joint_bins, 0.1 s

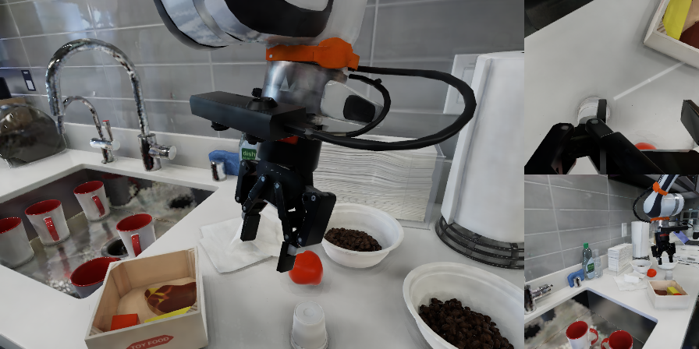R joints -17 -2 -14 -143 -3 123 -4, 317 -201 121, -30 13 -95, 44 90 -1, 68. Camera 63 -337 358, 80 43 -42, 45 -89 -5

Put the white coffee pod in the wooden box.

125 138 127 131 131 133 125 199
